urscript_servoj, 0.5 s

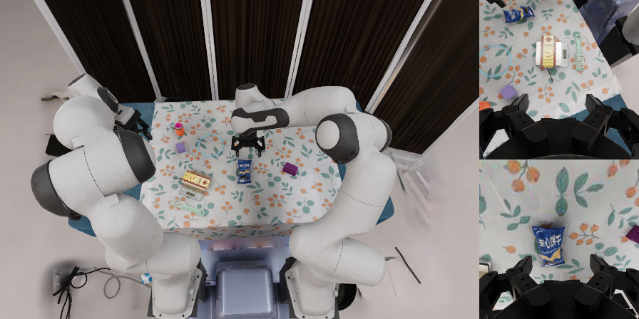R joints -20 38 48 -111 -24 116 -2, 483 -20 95, -32 -5 -95, -3 -100 6, 85. L joints -2 0 29 -127 -18 107 101, 425 393 239, -15 -40 -91, -93 36 0, 85. Camera -185 10 1137, 53 1 -85, 1 -100 0
servoj([-0.3513, 0.6548, 0.8303, -1.9411, -0.4212, 2.0327, -0.0367]) # right
rq_move(0) # right
servoj([-0.0393, 0.0074, 0.5072, -2.2124, -0.3072, 1.8743, 1.7654]) # left
rq_move(0) # left

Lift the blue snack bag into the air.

servoj([-0.3119, 0.8146, 0.8127, -1.7776, -0.3982, 1.9313, -0.1064]) # right
rq_move(1) # right
